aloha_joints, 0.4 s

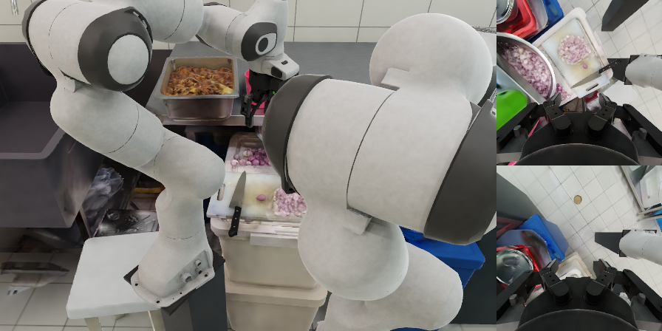R joints 0 -40 1 -154 -1 113 45, 329 -232 292, -2 -2 -100, -100 -1 2, 85. L joints 1 -39 -2 -155 4 115 43, 332 243 285, -1 9 -100, -100 0 1, 80. Camera -434 -312 829, 63 49 -60, 61 -79 0
[0.024, -0.686, -0.042, -2.708, 0.069, 2.015, 0.750, 0.94, -0.007, -0.693, 0.009, -2.689, -0.014, 1.974, 0.777, 1.00]

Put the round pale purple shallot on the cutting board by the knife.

[0.164, -0.530, -0.266, -2.839, 0.419, 2.279, 0.494, 0.67, -0.007, -0.693, 0.009, -2.689, -0.014, 1.974, 0.777, 1.00]
